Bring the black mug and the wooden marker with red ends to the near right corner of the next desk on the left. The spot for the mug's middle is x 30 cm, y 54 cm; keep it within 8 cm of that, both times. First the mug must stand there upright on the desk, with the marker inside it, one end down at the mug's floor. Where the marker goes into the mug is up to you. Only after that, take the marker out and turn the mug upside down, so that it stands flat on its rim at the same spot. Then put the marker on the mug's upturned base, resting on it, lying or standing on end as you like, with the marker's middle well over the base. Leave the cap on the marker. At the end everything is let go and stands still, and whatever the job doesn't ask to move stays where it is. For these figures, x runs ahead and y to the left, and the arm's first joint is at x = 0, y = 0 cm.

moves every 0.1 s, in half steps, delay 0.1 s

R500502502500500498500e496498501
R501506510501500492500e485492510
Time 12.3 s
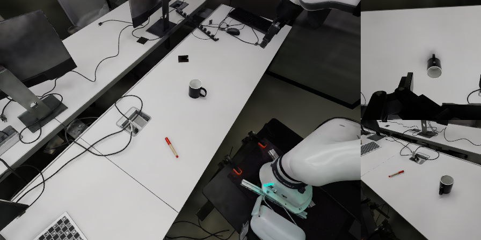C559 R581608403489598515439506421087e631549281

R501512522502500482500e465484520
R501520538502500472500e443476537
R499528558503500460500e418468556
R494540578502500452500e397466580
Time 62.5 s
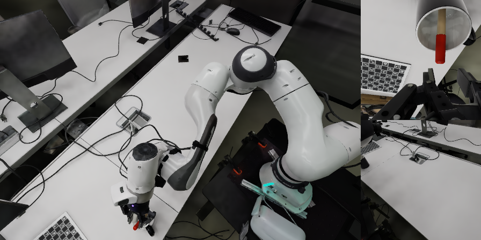C559 R458694255481585451593500463036e554606361

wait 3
R495508493508504497500
R491514489517508492500
R488530484526512489500
R480544481534516488500
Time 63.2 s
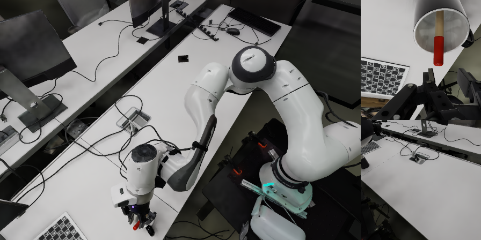C559 R459695255483587453593498463036e553606359

R477546489529514492500
R476544499522512499500
R477534509516508502500
R482530516510508503500
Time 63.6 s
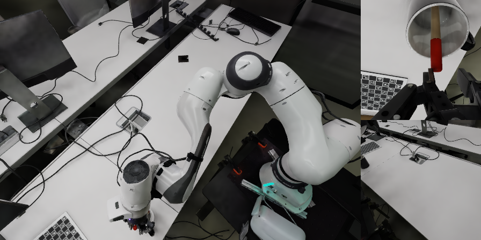C559 R458701251487592462591497460036e547604352

R484524516508506503500
R487520510505506505500
R487516504505506505500
R488512500505506505500
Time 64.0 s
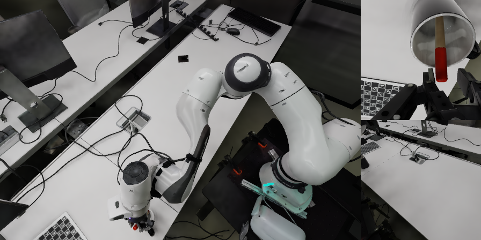C559 R458704253487593465591497459036e547604352

R488510498503504504500
R486508496503504504500
R486508498503504504464
R486508498503504504464
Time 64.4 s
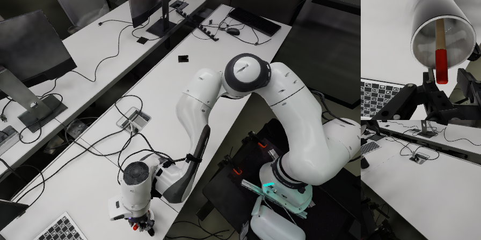C559 R458704253486593465591498458034e546604352

R488506496501504504468
R492504497502504502477
R496502499502502502485
R498502502502502500485
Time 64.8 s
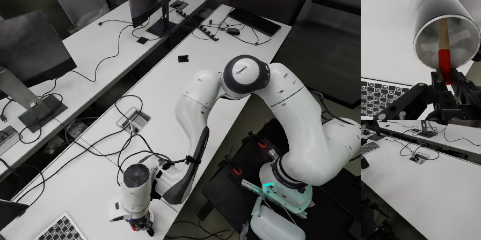C559 R456705253485593466590499457016e546604351

R500502502500500500485
hold
hold
hold
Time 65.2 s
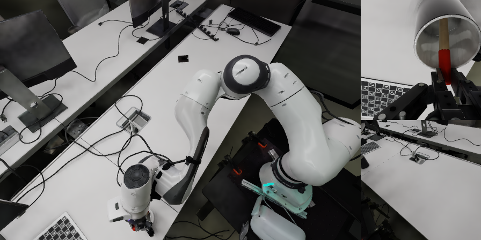C559 R456705253484593466590500457016e546603350

hold
R502460502
R502416502
R503384504502498500490
R513366512506494499490
R527384526512486498490
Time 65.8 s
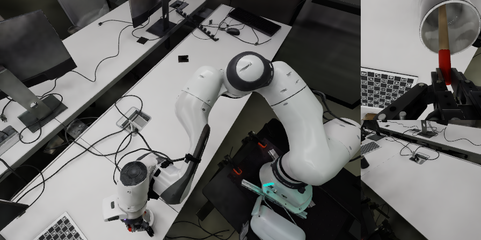C559 R454696252482592466589501455016e547600350

R538406537516482498490
R546440552522474499490
R550466563526468499490
R553488575533464498490
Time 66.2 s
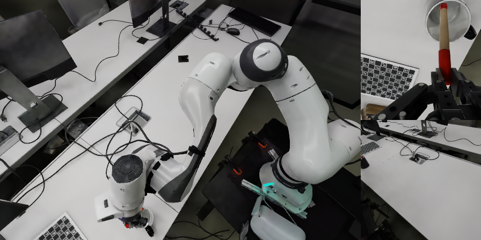C559 R455684256483594472592505462016e551592351

R554498584534460498490
R554502584536458501490
R554502584536456503490
R552502583538456503490
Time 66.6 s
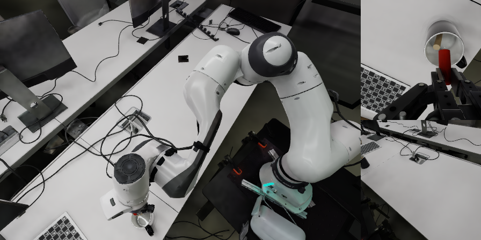C559 R460685266487598485598510481016e555587352

R552502585538456503490
R550502583540456503490
R548504583540456503490
R546514579540456503490
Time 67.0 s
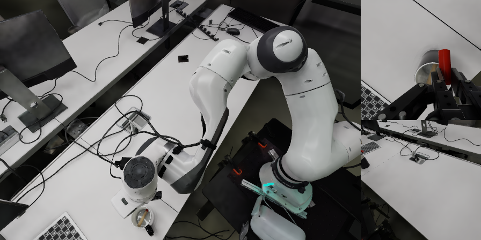C559 R465688277486599500599514503016e559583352

R545524574540456503490
R542544568540456503490
R539560561538456503490
R532572552536458503490
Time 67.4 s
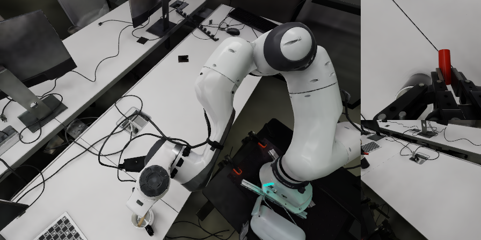C559 R470694288482597515596514525016e561579351

R527578540534460502490
R519560523526468501490
R516558516524468501490
R512552514522470503490
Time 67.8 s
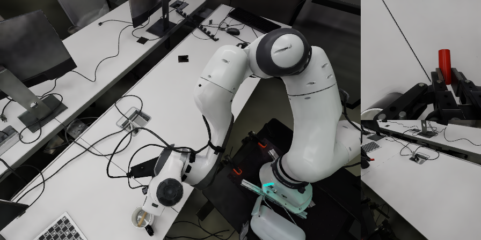C559 R474707295477593528590510543016e558580349

R512552514522472503490
R513538508516480500490
R512532502512482500490
R510528499510484499490
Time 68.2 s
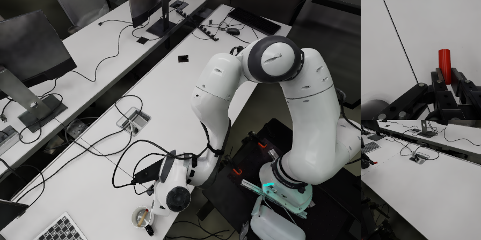C559 R474714299472590534584506554016e554582346

R512528500510486499490
R514528498508486499490
R515526494508488499490
R515524492506490499490
